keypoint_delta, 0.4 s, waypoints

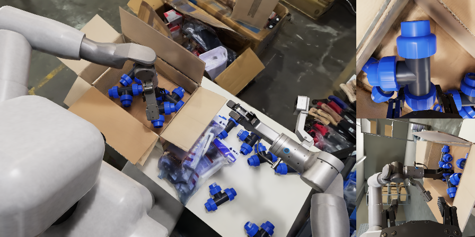R 151 560 235, -70 20 69, 28 96 1, 71. L -92 807 383, 4 100 0, -99 4 -13, 55. Camera 1058, 0 94 35, 100 0 0

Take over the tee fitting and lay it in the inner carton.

R501607502524578526554567468 L500500499541499505460502495
